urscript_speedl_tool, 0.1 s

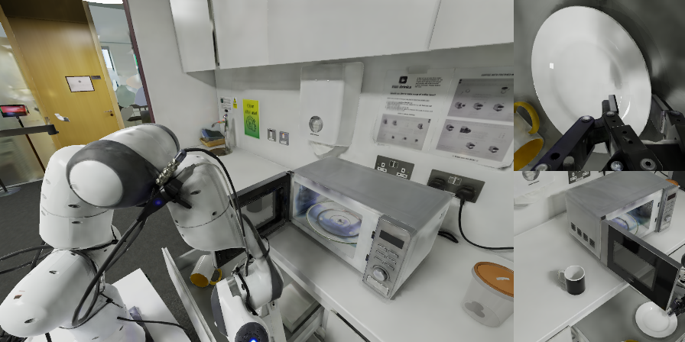R -64 761 420, -12 82 55, 18 57 -80, 37. Camera 593, -1 42 91, 100 3 0

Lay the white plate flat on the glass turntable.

speedl(in_tool([0.000, 0.000, 0.000, 0.00, 0.00, 0.00]), a=5)
rq_move(149)
